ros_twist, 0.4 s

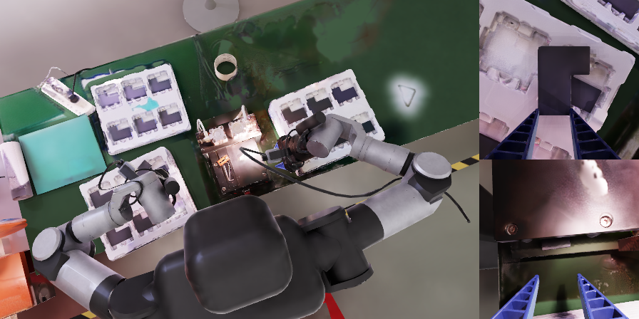R 248 -230 75, 3 48 -88, 100 -7 -1, 45. L 308 188 133, 31 20 -93, 54 -84 0, 38. Camera 132 -55 1176, 14 -5 -99, -34 -94 0

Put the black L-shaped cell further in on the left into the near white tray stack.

right_twist: {linear: {x: 0.000, y: 0.000, z: 0.000}, angular: {x: 0.00, y: 0.00, z: 0.00}}
right_gripper: {position: 0.045}
left_twist: {linear: {x: 0.017, y: 0.040, z: -0.003}, angular: {x: -0.01, y: 0.00, z: 0.72}}
left_gripper: {position: 0.026}
